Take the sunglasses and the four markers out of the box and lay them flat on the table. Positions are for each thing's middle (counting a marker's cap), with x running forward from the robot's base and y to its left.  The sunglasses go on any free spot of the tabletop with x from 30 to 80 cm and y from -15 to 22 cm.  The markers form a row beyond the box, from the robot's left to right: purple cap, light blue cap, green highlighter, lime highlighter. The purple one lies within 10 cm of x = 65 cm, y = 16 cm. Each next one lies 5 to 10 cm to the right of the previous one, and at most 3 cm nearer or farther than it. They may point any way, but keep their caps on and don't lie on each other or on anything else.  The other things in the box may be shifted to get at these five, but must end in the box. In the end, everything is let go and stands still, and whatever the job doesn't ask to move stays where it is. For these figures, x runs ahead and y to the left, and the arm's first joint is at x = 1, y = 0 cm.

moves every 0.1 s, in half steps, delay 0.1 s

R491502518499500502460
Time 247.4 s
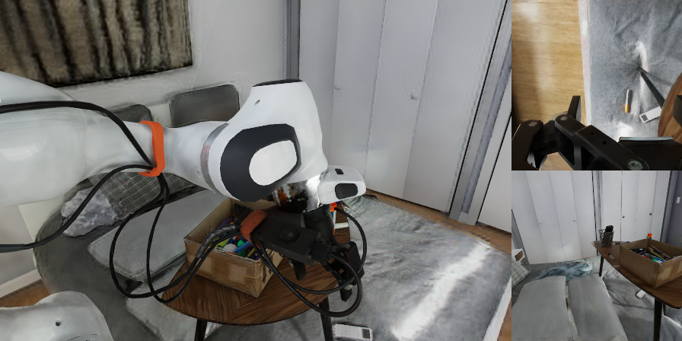C527 R524609346519597489432521570088e411527288

R483504537497498500460
R462506576496496502460
R446510611495496504460
R431512638494496505460
R427512650492498507462
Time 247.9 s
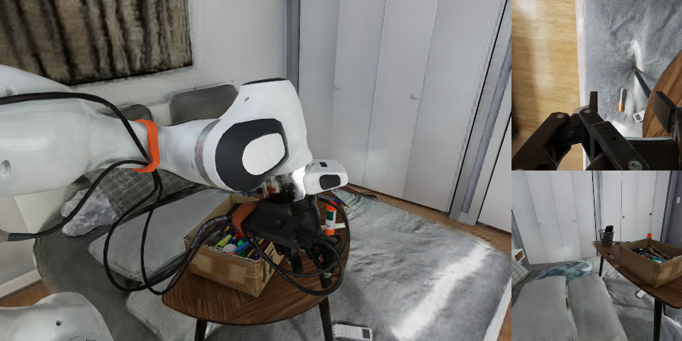C527 R518610359521597488429523567048e414525291

R425510653489498509472
R427510654487498511481
R427510654487498511490
R428512656489498512500
R428514656489500512500
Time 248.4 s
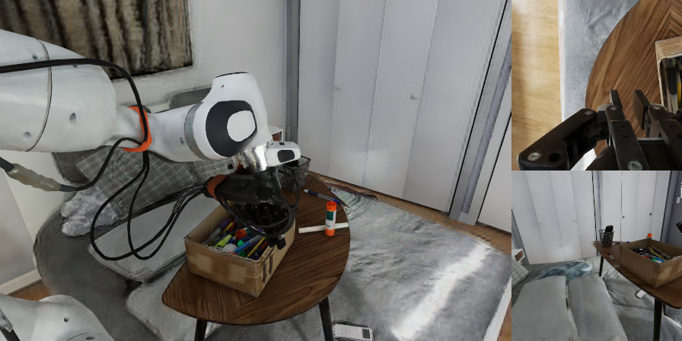C527 R503613387520597484426526562019e423521302

R428514656489500512500
R436530639487500511500
R443546622489500509500
R464562580491502508500
R482570544492504507500
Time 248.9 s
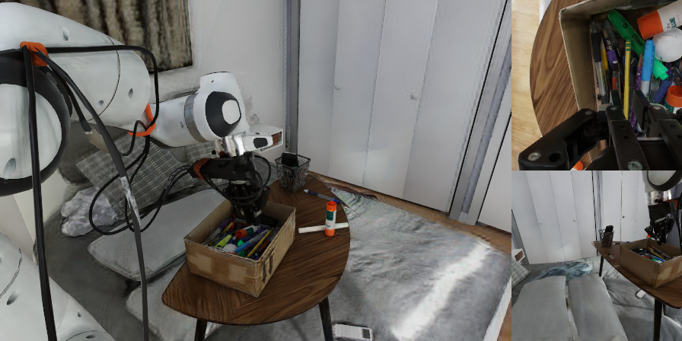C527 R492618409517597480423526559019e433519316

R497560520495504504500
R503546510
R505524506
R505508504
R504500501
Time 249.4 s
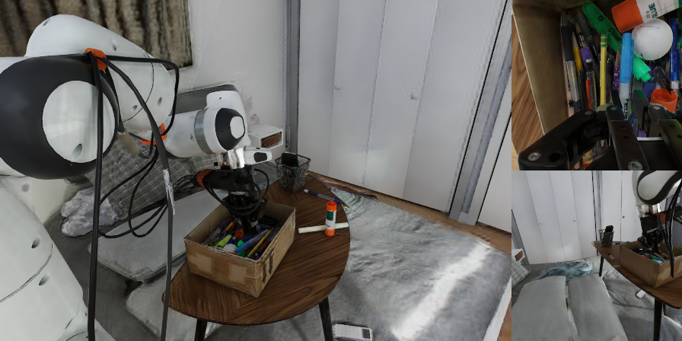C527 R490628413513596477423524559019e439520324

R504496501
R504496501
R503498500
hold
hold
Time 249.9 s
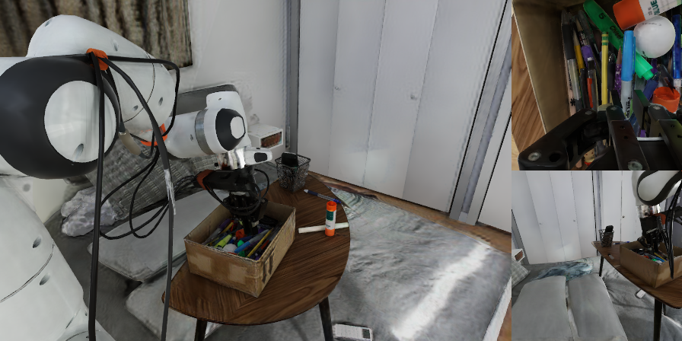C527 R491628413514596477424525559019e439520324

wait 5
R501504498
R503510500
R503520500
R501530498
R501534498
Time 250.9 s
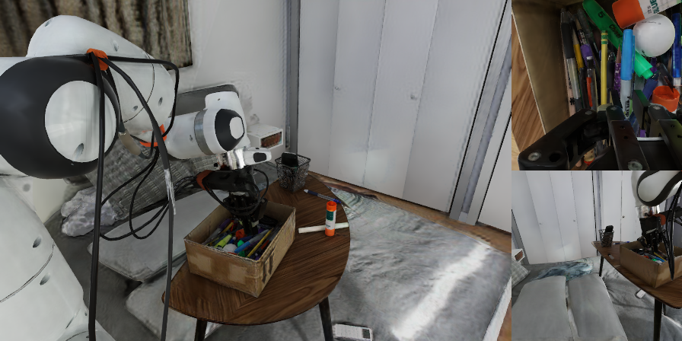C527 R491629413515596477424526559019e439520325

R501534498
R500532500
R500528500
R500522500
R500516500
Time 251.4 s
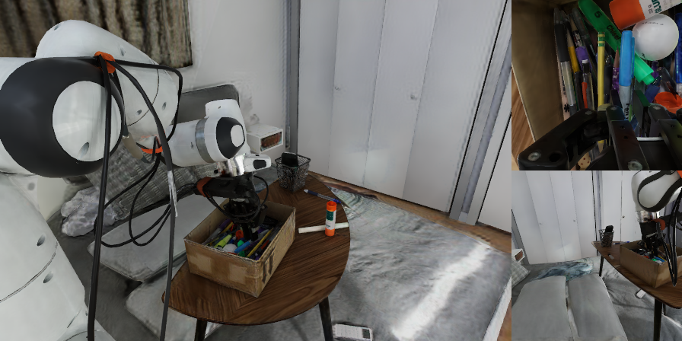C527 R491633413515596477424526559019e440520325

R502512501
R502510501
R502508501
R502506501
hold
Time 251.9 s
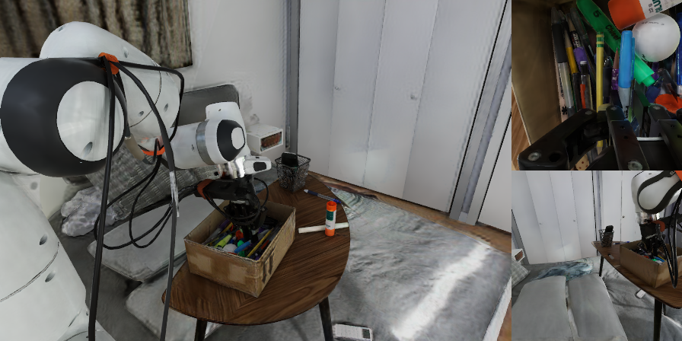C527 R491634413515596477424526559019e440520326

hold
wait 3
R502504501500500500480
R500504500500500500480
R500502500500500500483
R498500499500500500490
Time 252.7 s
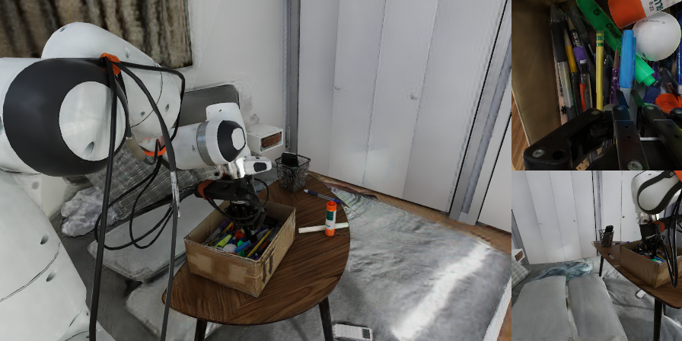C527 R491634413515596477424526559010e441520326

R498500499500500500490
R498500499500500500490
R500480500
R502458504
R507416510
R513378517
R522350534500500503490
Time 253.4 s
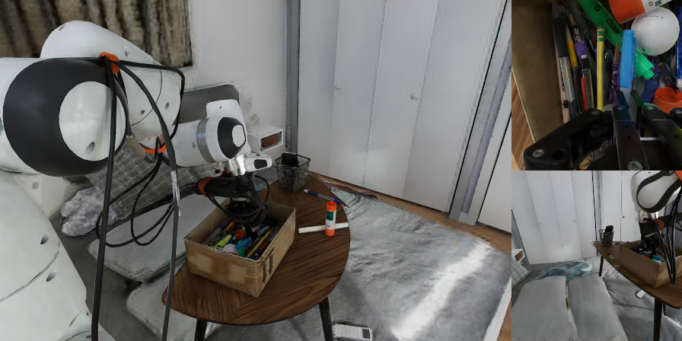C527 R492631414515596478424526560010e441520326

R528340550504498505490
R541376592509494511490
R553418628515492516490
R563464658517492520490
R570494675517492525490
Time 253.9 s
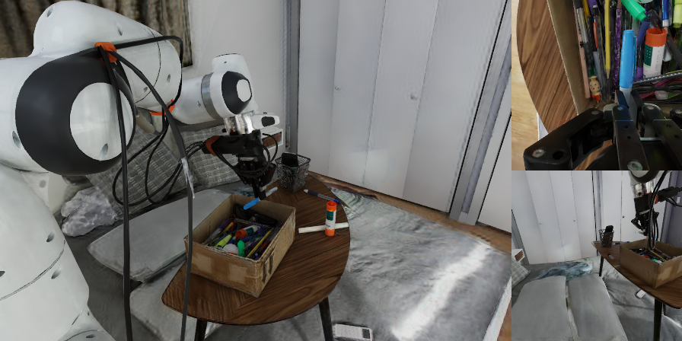C527 R500609431516598486424521561010e446523332

R573506688519492524490
R576504694522490524490
R570520682522490521490
R561536667520490520490
R540570621515492516490
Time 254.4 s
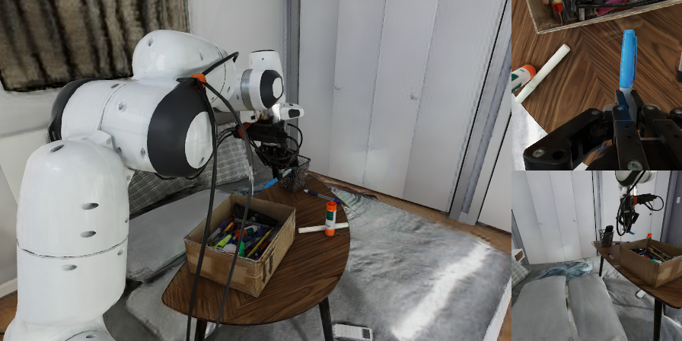C527 R513613458507600497422508562010e460533350

R520598584509492511490
R506608549506492509490
R497606528504492505490
R495582514503492502490
R495564504502494501490
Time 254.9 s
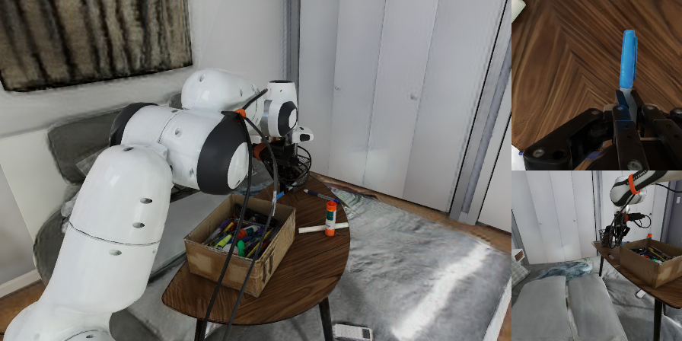C527 R517638472501600502421500561010e470545362

R497536498500494500490
R499518494501494498490
R501498496501494498490
R500488493500494497490
R500482493500494497490
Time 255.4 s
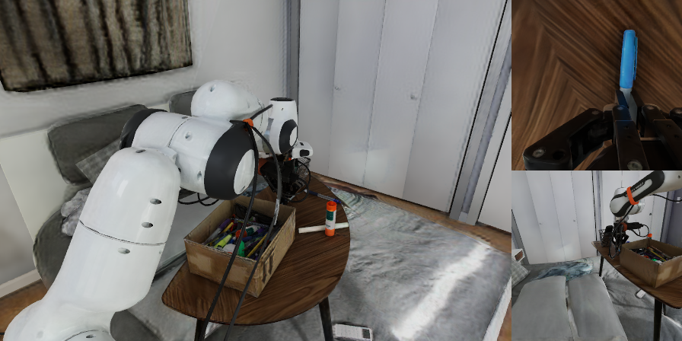C527 R517646472500600503421499561010e471548364

R500480493500494497490
R502480494500494497490
R502480494500494497490
R500480493
R499482494
R498486493
R496494492
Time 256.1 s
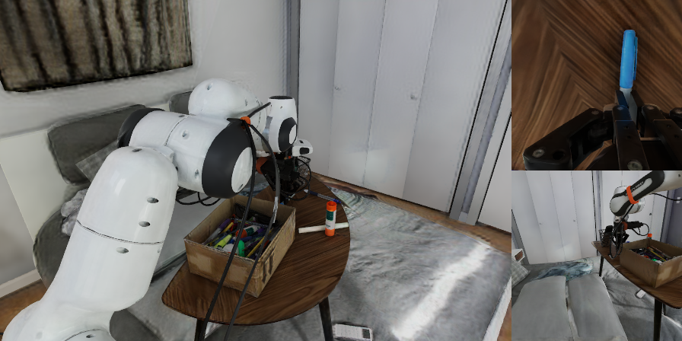C527 R517644473502600503419500559010e470548363

R496500492
R495504494
R495504496
R496502499
hold
